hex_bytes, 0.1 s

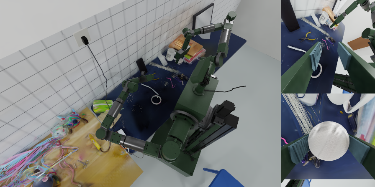R 376 1067 1050, -5 100 6, 72 0 69, 70. L 75 911 723, 62 50 61, 75 -61 -26, 36. Camera 1162, 0 85 53, 100 0 0

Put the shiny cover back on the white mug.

8128007248047BC7F0A84800800800800800800944
